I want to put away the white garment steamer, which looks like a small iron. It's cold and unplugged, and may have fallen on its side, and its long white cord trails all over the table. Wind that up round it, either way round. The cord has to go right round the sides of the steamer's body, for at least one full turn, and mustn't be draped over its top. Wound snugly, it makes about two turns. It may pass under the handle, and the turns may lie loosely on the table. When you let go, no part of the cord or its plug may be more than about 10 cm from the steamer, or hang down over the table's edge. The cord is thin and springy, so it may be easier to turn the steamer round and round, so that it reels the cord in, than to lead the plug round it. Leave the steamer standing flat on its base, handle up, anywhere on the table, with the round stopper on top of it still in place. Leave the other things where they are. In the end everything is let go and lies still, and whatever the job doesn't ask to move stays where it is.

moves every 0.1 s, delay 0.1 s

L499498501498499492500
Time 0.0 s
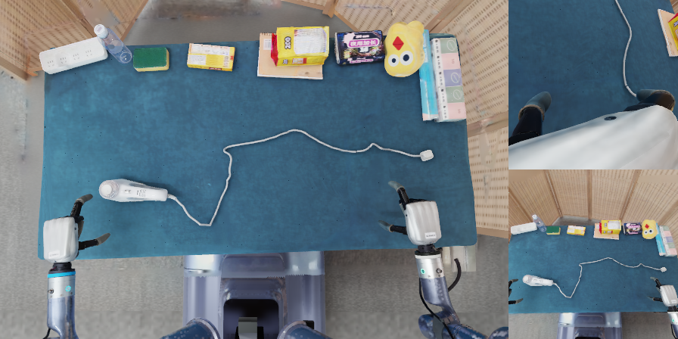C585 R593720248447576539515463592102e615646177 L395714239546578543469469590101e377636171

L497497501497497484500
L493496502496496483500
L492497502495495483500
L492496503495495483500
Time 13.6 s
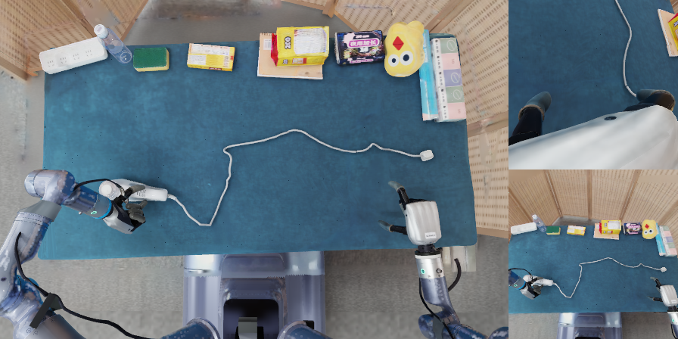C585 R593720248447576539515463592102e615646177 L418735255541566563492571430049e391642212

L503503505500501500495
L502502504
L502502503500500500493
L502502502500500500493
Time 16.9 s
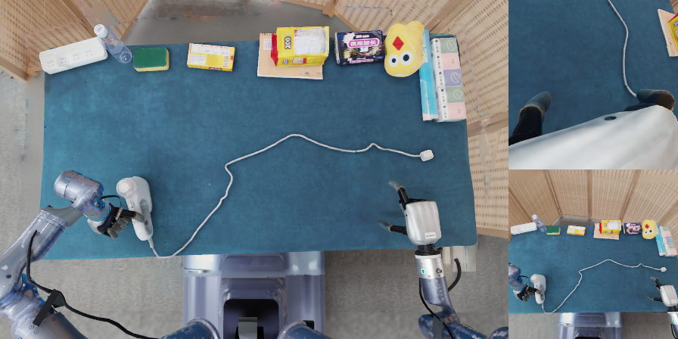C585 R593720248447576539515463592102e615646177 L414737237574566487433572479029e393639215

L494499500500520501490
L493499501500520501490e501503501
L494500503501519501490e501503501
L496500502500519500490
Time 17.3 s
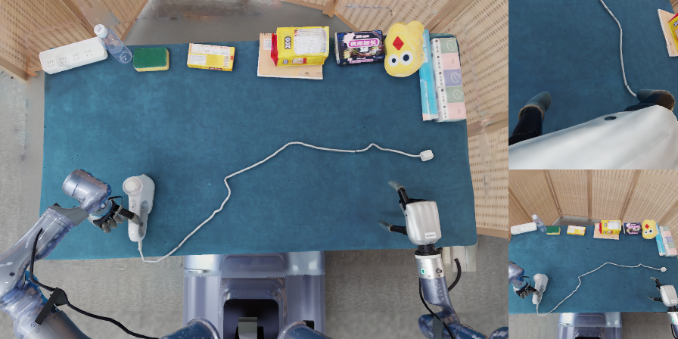C585 R593720248447576539515463592102e615646177 L412736236567566467430571499029e394639216

L496500503500519500490
L495500506501519500490
L495500508500520500490
L495500509500520501490
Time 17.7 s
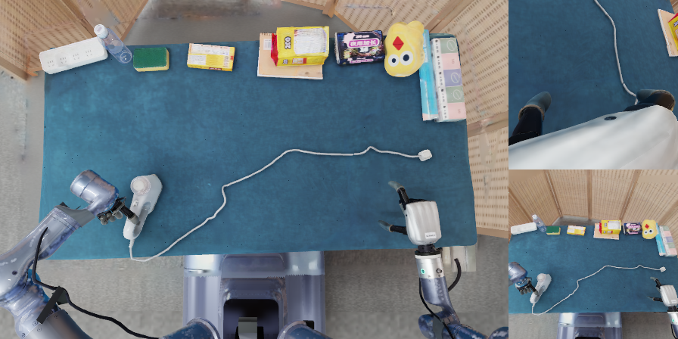C585 R593720248447576539515463592102e615646177 L411736238556566449433572519029e395639218

L496500511501519501490
L497500511500519500490
L497500512500519500490
L497501513501519501490
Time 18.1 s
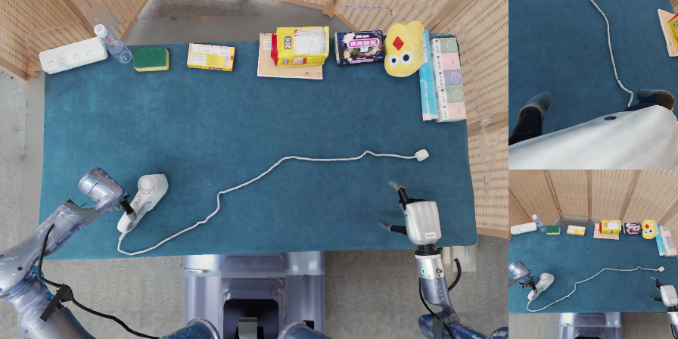C585 R593720248447576539515463592102e615646177 L409736242539566435441572537029e397639220

L498500514501519501490
L499500515500520500490
L500500516500520500490e504505503
L499500518501519500490e503506502
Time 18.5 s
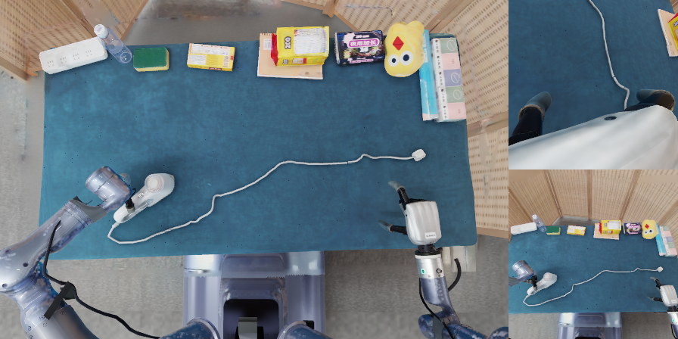C585 R593720248447576539515463592102e615646177 L408736247519566427454572553029e399639222

L501501518501518500490
L501501518501518500490
L502500520501519500490
L501500519500519500490
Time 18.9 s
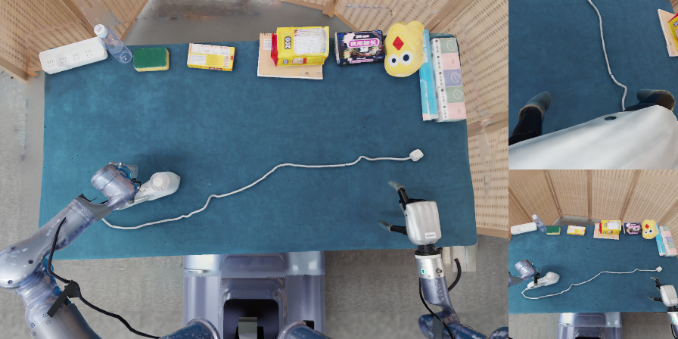C585 R593720248447576539515463592102e615646177 L409736254498566425471571564029e400640223

L501500520500519501490
L502500520501519500490
L504500520501519500490
L504500520501519500490
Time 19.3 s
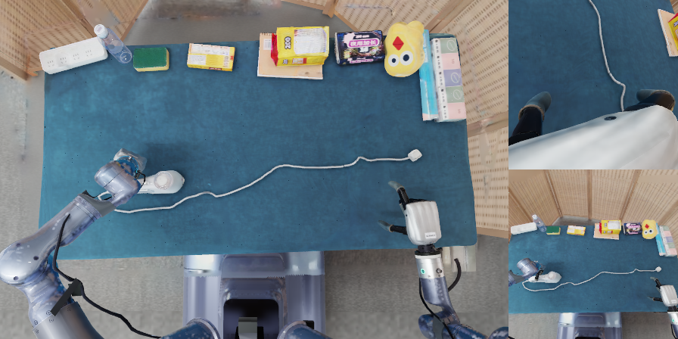C585 R593720248447576539515463592102e615646177 L409736262476566429490571569029e402640224

L502500512500511500490
L502500510500509500490
L501500511500511500490
L503500512501511500490
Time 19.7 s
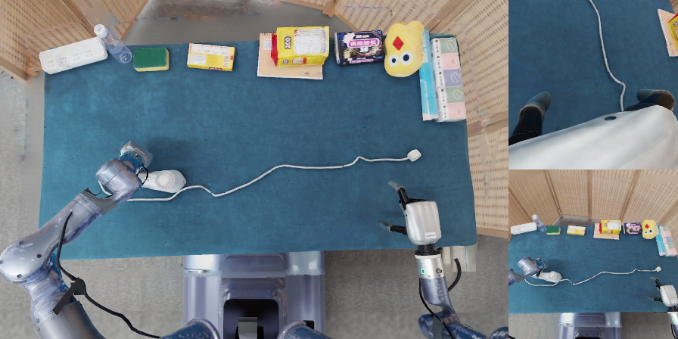C585 R593720248447576539515463592102e615646177 L410736267463566435504571570029e403640225

L502500507501506500490
L501500507500506500490
L500500507500507500490
L501500507500506500490
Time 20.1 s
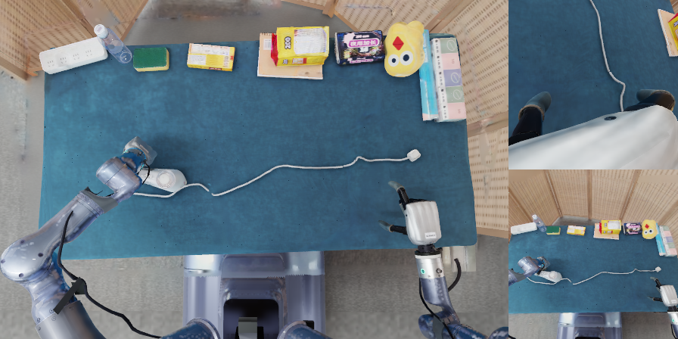C585 R593720248447576539515463592102e615646177 L411736271456566439512571569029e404640225

L501499507500506500490
L501499507501506500490e499505499
L502500506501505500490e499505498
L500500503
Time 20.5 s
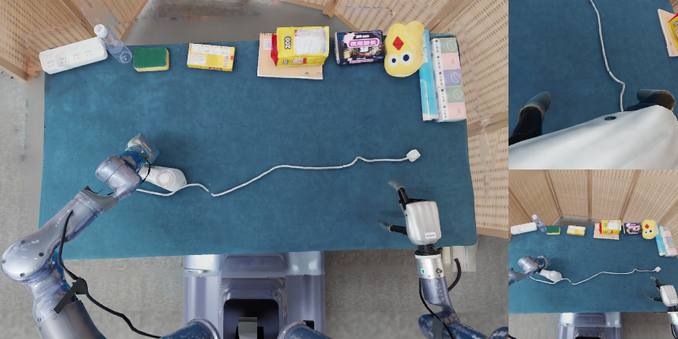C585 R593720248447576539515463592102e615646177 L411736273451566444518571568029e404641225

hold
hold
hold
L502500507500508500490
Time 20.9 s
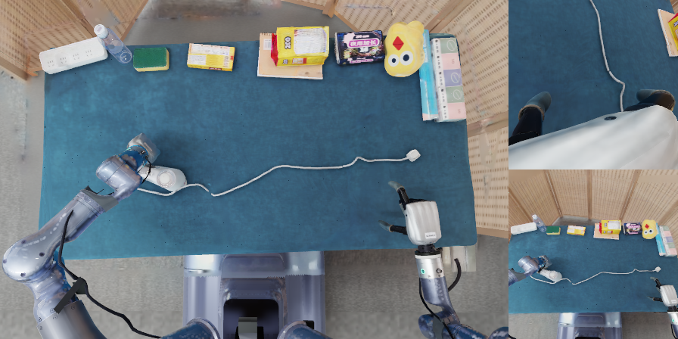C585 R593720248447576539515463592102e615646177 L411736274450566444519571568029e404642225

L505500514500517500490
L509500517500519499490
L511500516500518499490
L513500516501518499490
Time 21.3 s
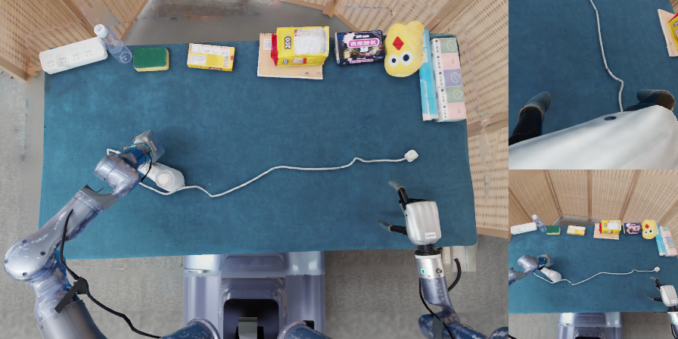C585 R593720248447576539515463592102e615646177 L413736279438566457534572561029e404642225

L514500515501519499490
L514500514500519499490
L515500513500518500490
L516500512500518499490
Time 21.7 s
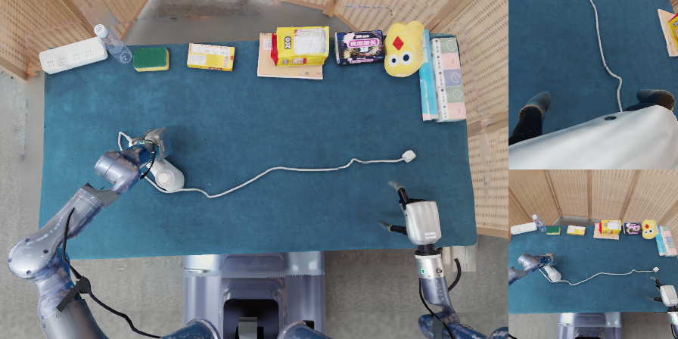C585 R593720248447576539515463592102e615646177 L417736285428566477550572549029e405643226

L518500511500519499490
L517500509500517499490
L518500509500518499490
L519500507500518499490
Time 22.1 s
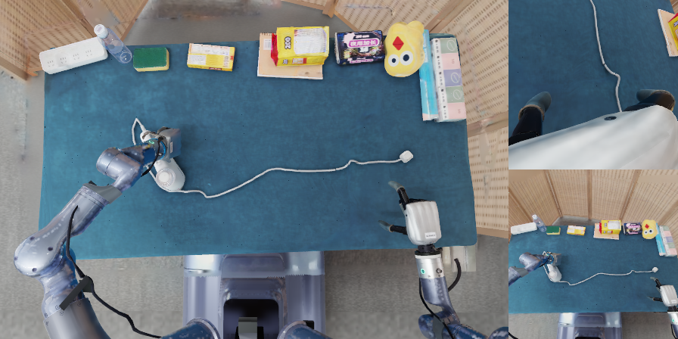C585 R593720248447576539515463592102e615646177 L424736290425566498562572533029e407645226

L519500505500518499490
L520500504500519499490
L519501503500518500490
L519501502499518500490
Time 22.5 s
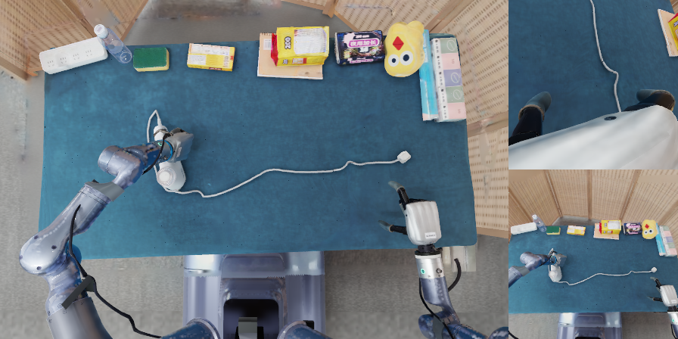C585 R593720248447576539515463592102e615646177 L431736293427566520569571515029e408647227

L520500501499519499490
L519500499499518499490e503509499
L520500497500518499490
L519501495500519500490
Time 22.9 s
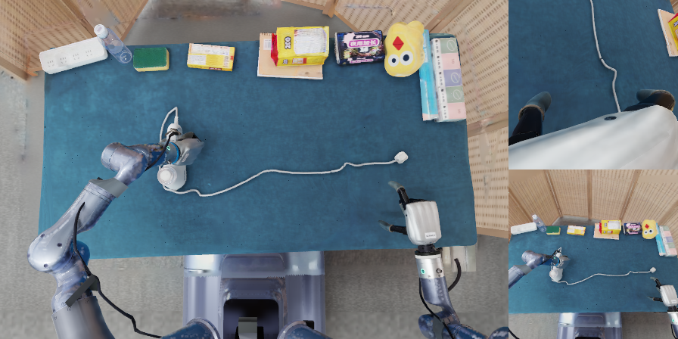C585 R593720248447576539515463592102e615646177 L438736294436566539570571495029e410649227

L518501494499519500490
L519500494499519499490
L519500493500518499490
L518500491500518500490
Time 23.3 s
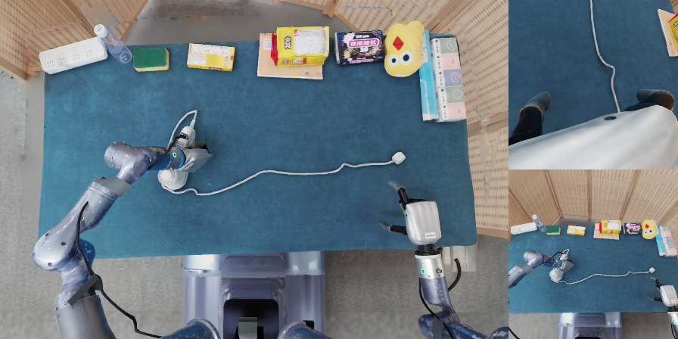C585 R593720248447576539515463592102e615646177 L446736292449566556566571475029e411650228

L518500490499519500490
L517500489499520500490
L516500489499519499490
L514500487499519499490
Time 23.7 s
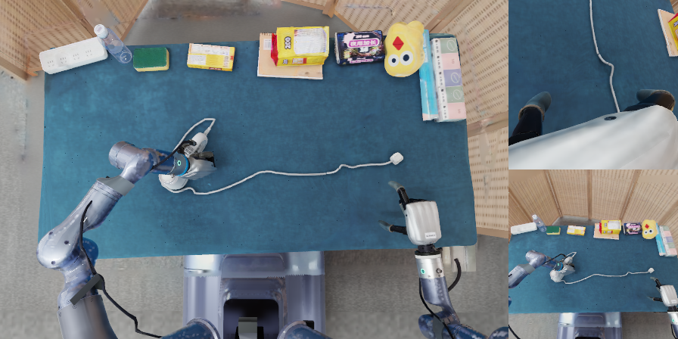C585 R593720248447576539515463592102e615646177 L452737289467566568555571457029e413651228

L514499486500518500490
L513499485500519500490
L512500485500520500490
L509501484499519500490
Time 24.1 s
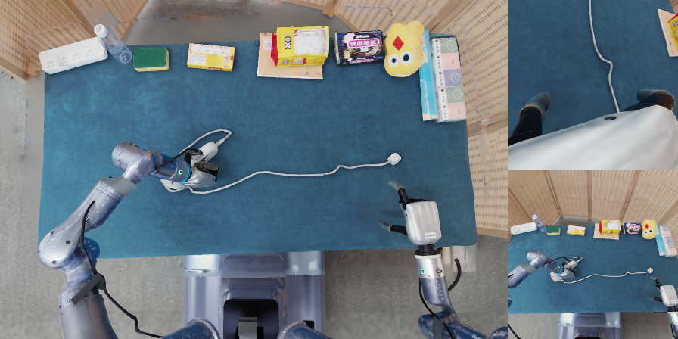C585 R593720248447576539515463592102e615646177 L458736284488566574542571444029e413651229

L509500483499519500490
L507500482499519500490
L506500481500519501490
L504500481500519501490
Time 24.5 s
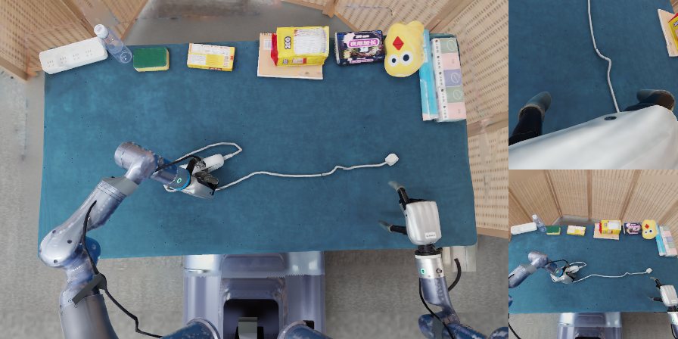C585 R593720248447576539515463592102e615646177 L462736277509566574524571434029e414651229

L503500482500520500490e500504499
L500500482500519500490e499504499
L501501481499519500490
L500500480499519500490
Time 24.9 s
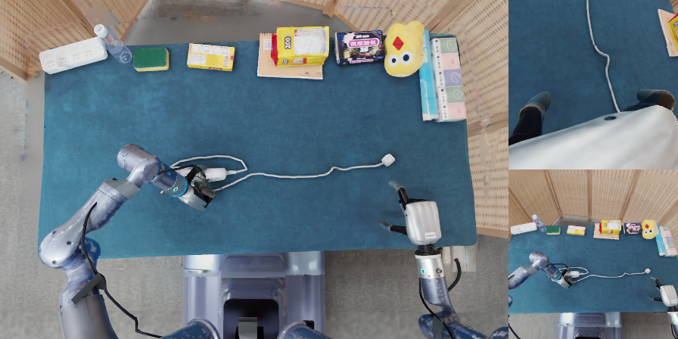C585 R593720248447576539515463592102e615646177 L463736270530566569505571430029e413651228

L498500481500519501490
L496500483500518501490
L494500486500515501490
L494500489500511501490
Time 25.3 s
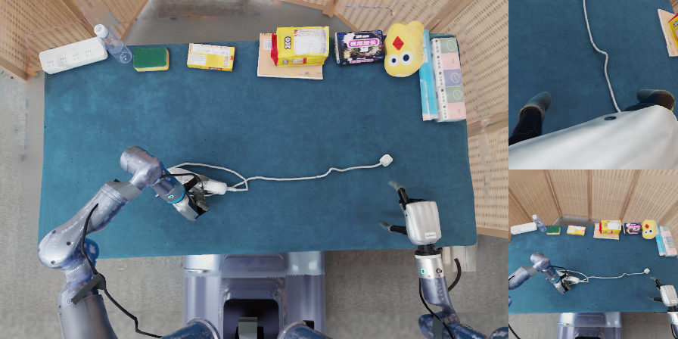C585 R593720248447576539515463592102e615646177 L463736263547566559486571431029e413651228

L496500494500506500490
L496500495499505500490
L496500494500506501490
L496500494500507501490
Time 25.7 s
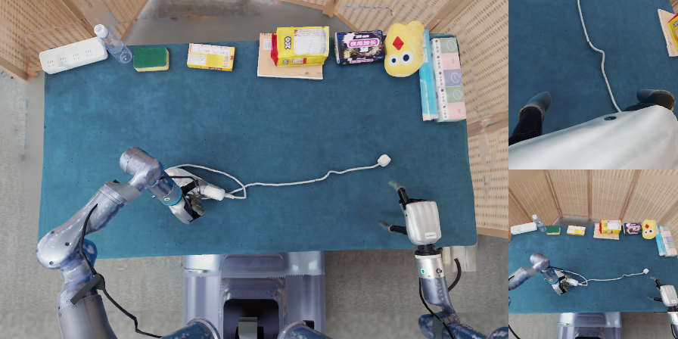C585 R593720248447576539515463592102e615646177 L462736260553566553479571433029e412651228

L496500493500508500490
L495500494500507501490
L496500495500505501490
L497500497
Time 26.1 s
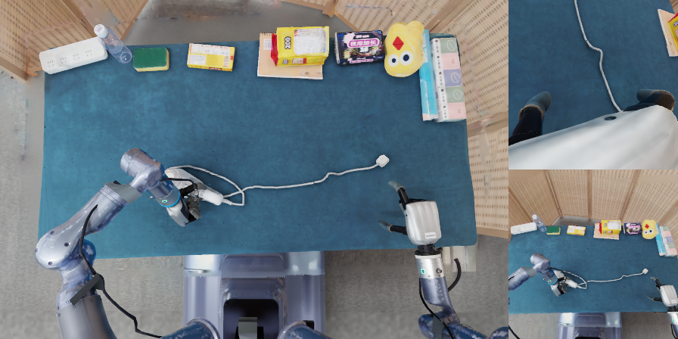C585 R593720248447576539515463592102e615646177 L462736257558566548472571436029e412650228

L498500499
L498500500
hold
hold
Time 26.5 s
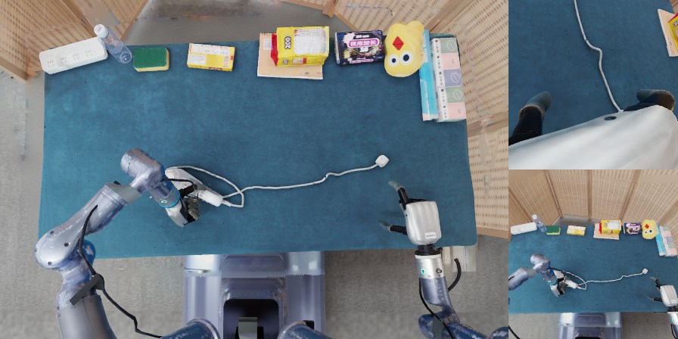C585 R593720248447576539515463592102e615646177 L461736257559566547471571436029e412650228

hold
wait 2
L496500493500508500490
L492500487500517500490
L489500485500519500490
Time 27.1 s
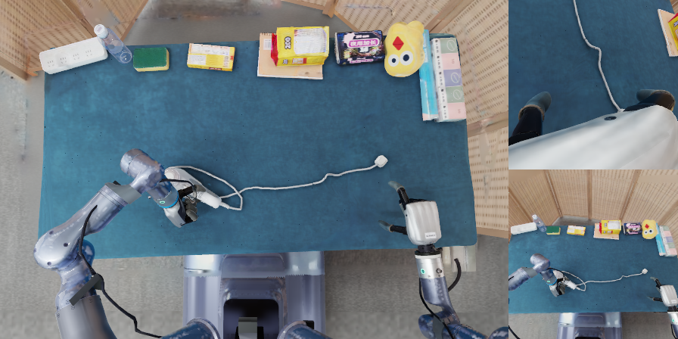C585 R593720248447576539515463592102e615646177 L460736255562566542466571439029e412650228

L488500486500519500490
L487500486500519500490
L487500487500519500490
L486500489500519500490
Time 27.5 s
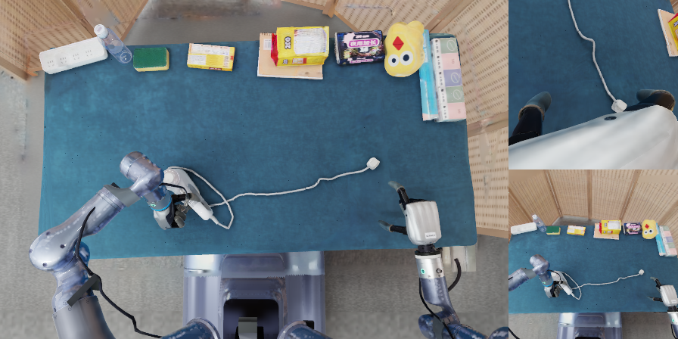C585 R593720248447576539515463592102e615646177 L456736249572566522450571451029e410648228

L485500490500519500490
L484500491500519501490
L483501492500519501490
L483500493500519500490
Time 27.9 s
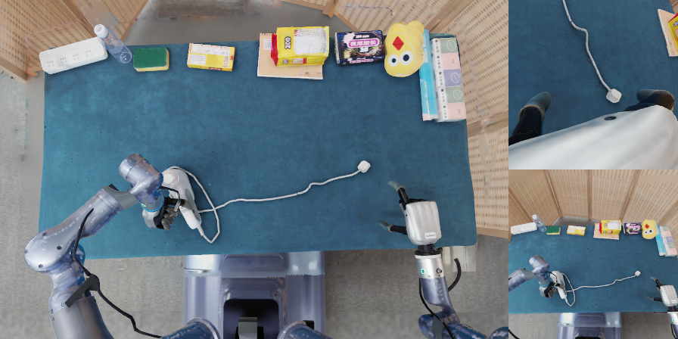C585 R593720248447576539515463592102e615646177 L449736245575566501438571467029e409647228

L484500494500519500490
L483500496501519500490
L482501497501519500490
L482501499500519500490
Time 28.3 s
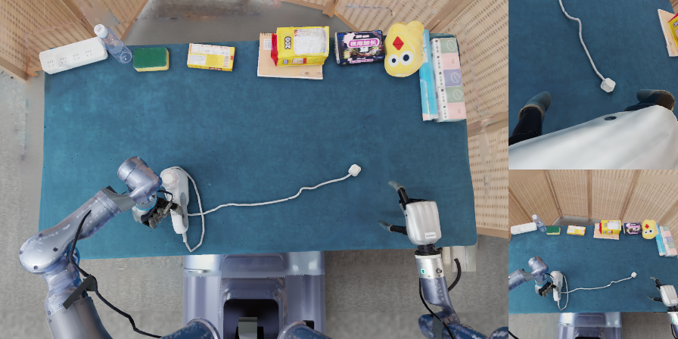C585 R593720248447576539515463592102e615646177 L443736242572566480431571487029e408645227

L482500500500519500490
L482500501500518500490e496501497
L483500502500519500490e495501497
L483501503501519500490
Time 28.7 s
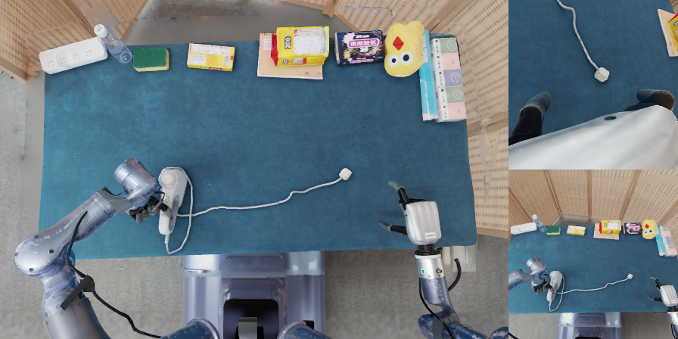C585 R593720248447576539515463592102e615646177 L435736242563566460430571506029e407644227

L485501504500519499490
L483501506500519500490
L484501508501518500490
L485500509501519500490
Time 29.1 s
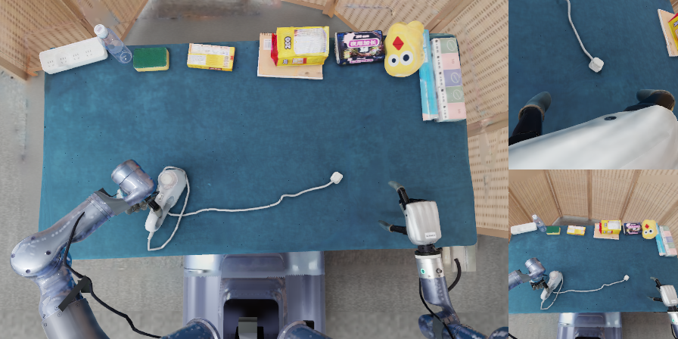C585 R593720248447576539515463592102e615646177 L428736243550566444435571526029e406643226

L484500510500519500490
L485501511500519500490
L487501512501519499490
L488501513501519499490
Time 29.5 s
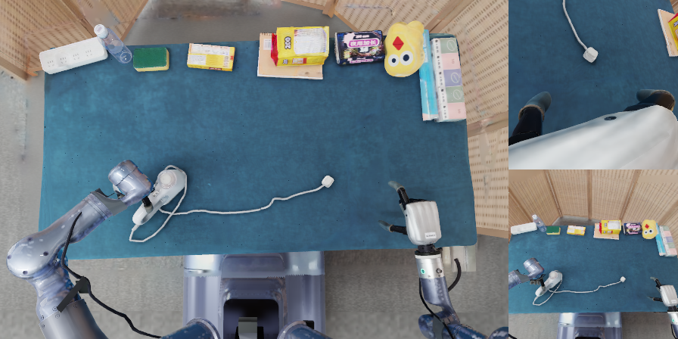C585 R593720248447576539515463592102e615646177 L421736247532566432445571543029e405642226

L488500514501519500490
L489500516501519500490
L490500516501519500490
L491501517501519500490
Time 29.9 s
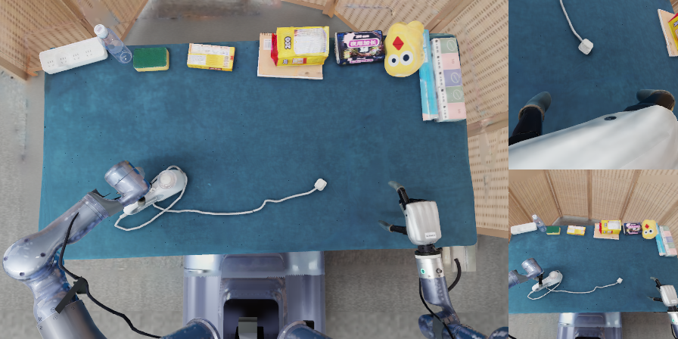C585 R593720248447576539515463592102e615646177 L416736252511566426459571557029e404641226

L492500518500519500490
L494500519500519499490
L495500519501519499490
L497501519501518499490
